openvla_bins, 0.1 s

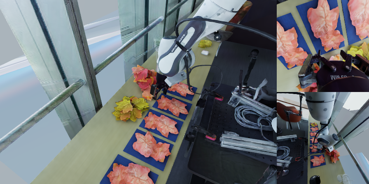R 123 27 943, -7 80 59, -75 35 -56, 83. Camera 682, 0 -73 -68

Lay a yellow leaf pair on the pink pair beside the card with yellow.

129 123 124 128 128 128 236
